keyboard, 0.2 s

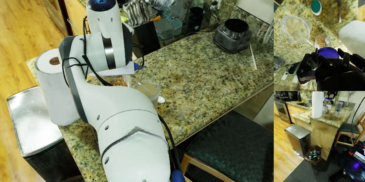R -93 610 602, -3 96 28, -100 -1 -6, 84. Camera 824, -1 77 64, 100 1 0

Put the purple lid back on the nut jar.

> a2 f3 w5 x13
